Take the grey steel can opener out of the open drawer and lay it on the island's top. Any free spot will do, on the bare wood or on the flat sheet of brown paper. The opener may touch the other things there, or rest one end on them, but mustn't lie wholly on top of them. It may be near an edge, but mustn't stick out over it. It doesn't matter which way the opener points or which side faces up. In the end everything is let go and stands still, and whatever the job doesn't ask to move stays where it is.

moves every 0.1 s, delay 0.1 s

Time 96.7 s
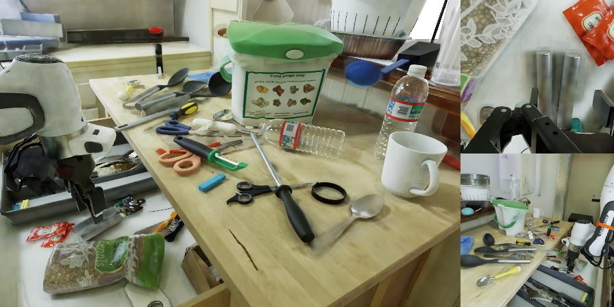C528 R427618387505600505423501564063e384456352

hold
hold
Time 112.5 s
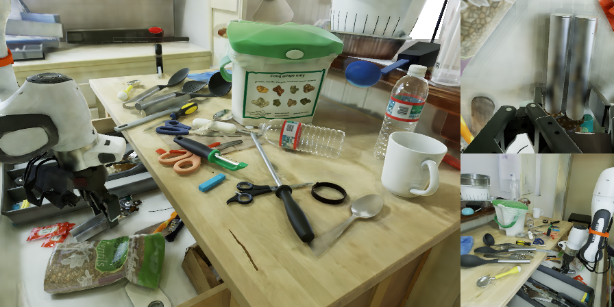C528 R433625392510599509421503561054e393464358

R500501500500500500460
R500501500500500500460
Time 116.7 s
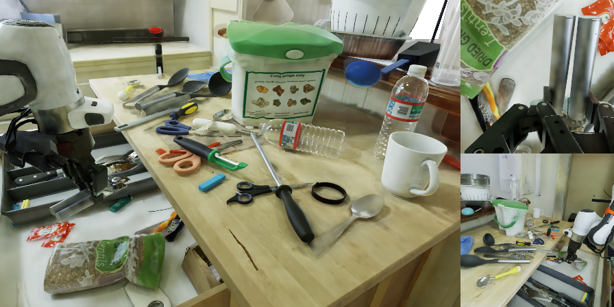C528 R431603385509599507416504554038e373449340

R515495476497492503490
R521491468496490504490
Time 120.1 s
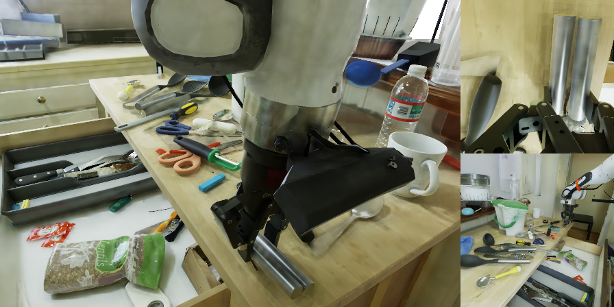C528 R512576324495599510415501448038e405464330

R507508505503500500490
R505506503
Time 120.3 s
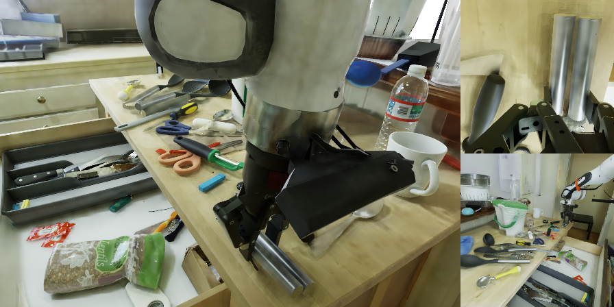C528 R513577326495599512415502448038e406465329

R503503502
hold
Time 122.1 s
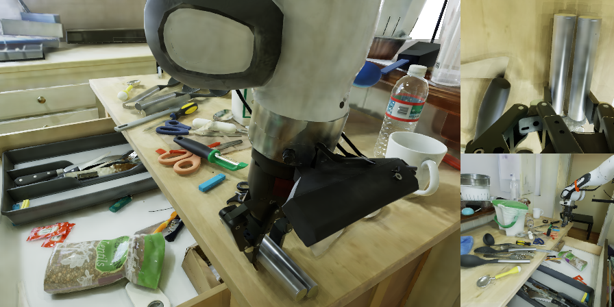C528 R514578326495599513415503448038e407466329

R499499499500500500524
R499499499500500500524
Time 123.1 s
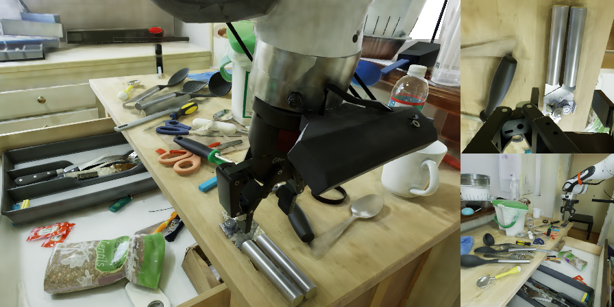C528 R514562326496599516415505447062e402461328

R504472494496502501500
R504488494496503501500
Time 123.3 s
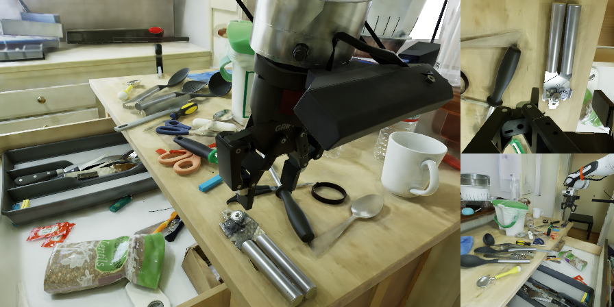C528 R513555326496599516416506446062e400459327

R505499495496503502500
R505503495496503502500
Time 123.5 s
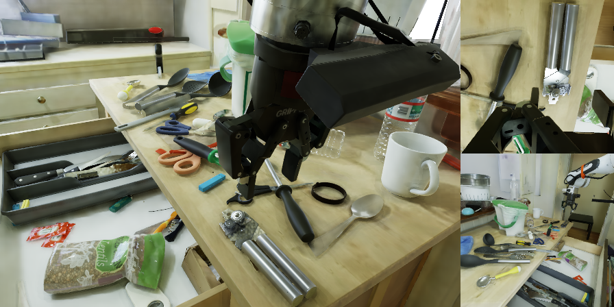C528 R513552326497599516416506446062e399459327

R505504495496502502500
R506504495496502502500
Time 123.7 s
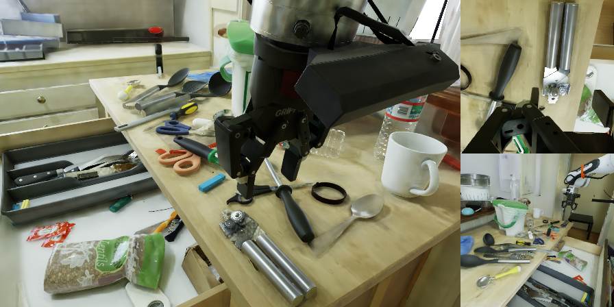C528 R513552326496599516416506446062e399459327

R506504495496502502500
R506503496497502501500
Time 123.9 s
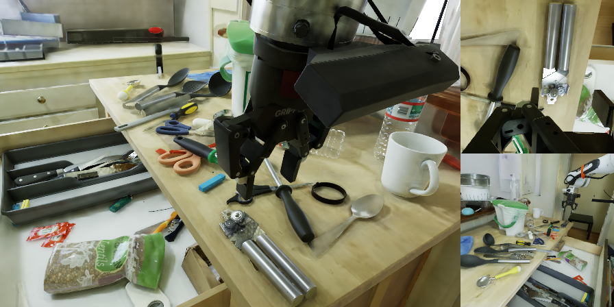C528 R513552325496599515415505447062e399459327

R506503498
R505503499
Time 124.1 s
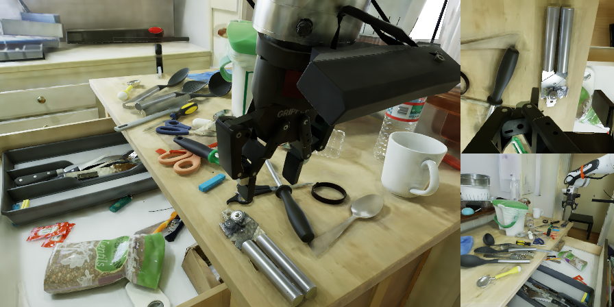C528 R513552325495599514415503448062e400459327

R503502500
hold
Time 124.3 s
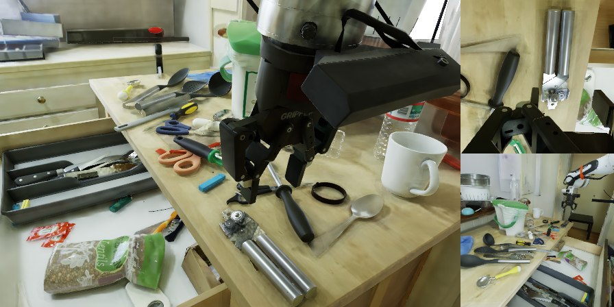C528 R514553325495599513415503448062e401460327

hold
hold
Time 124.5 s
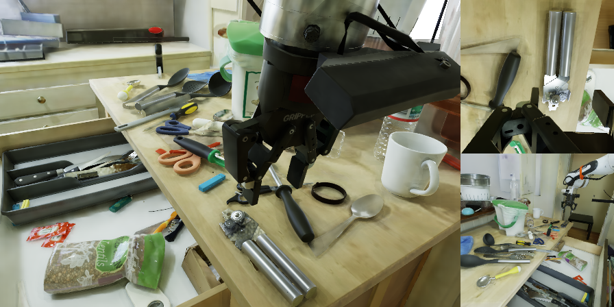C528 R515553325495599513415502448062e401460327

R499498500
R498499500
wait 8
R498499501
R498499501
R498499501
hold
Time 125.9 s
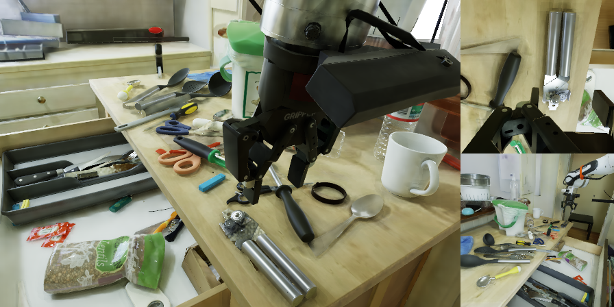C528 R515553325495599513415503448062e401460327

hold
hold
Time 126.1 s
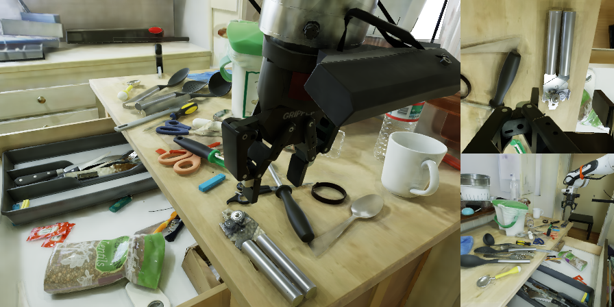C528 R514553325495599513415503448062e401460327

hold
hold
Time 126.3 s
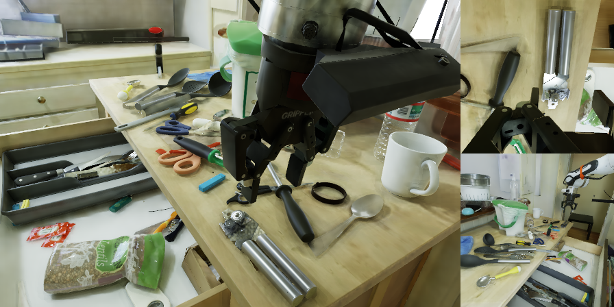C528 R514553325495599513415503448062e401460327

hold
hold
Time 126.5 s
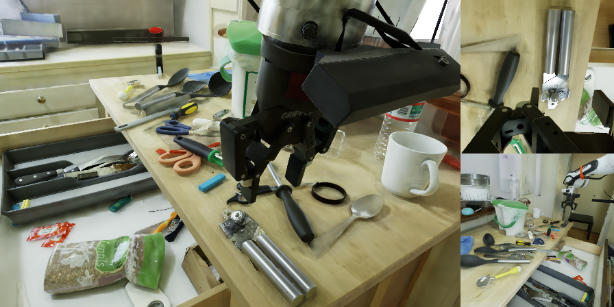C528 R514553325495599513415503448062e400460327

hold
hold
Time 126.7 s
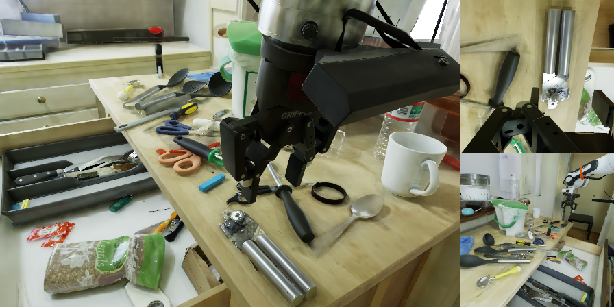C528 R514553325495599513415503448062e400460327

done
